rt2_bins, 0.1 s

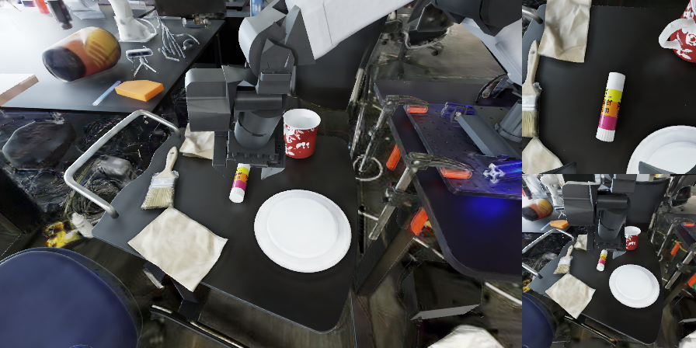R 513 122 104, 25 -46 -85, -97 -20 -17, 69. Camera 443 458 438, 8 -71 -70, -99 -11 0

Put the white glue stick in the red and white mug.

0 130 124 120 128 129 128 17
